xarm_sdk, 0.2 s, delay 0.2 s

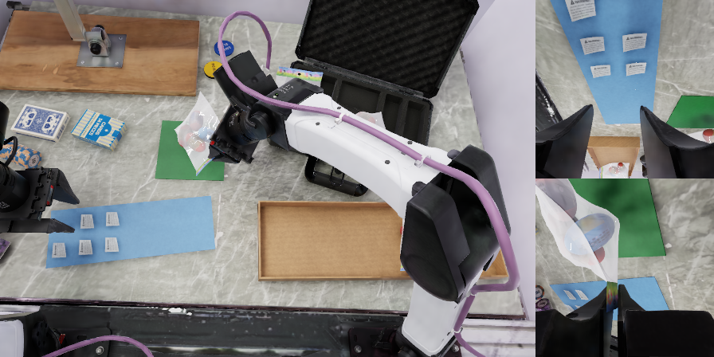R 337 43 93, 32 36 -87, -32 -83 -46, 4. L 205 282 104, -1 -7 -100, 100 1 -1, 46. Camera 13 4 707, 41 -9 -91, 0 -100 9
right.set_servo_cartesian([337.4, 43.0, 92.8, -152.2, -8.6, -25.6])
right.set_gripper_position(43)
left.set_servo_cartesian([204.9, 282.0, 103.7, -179.5, 4.0, 90.9])
left.set_gripper_position(449)

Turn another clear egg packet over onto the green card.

right.set_servo_cartesian([341.4, 55.3, 81.5, -150.7, -2.7, -25.1])
right.set_gripper_position(0)
left.set_servo_cartesian([205.0, 281.7, 103.7, -179.5, 4.1, 91.0])
left.set_gripper_position(457)
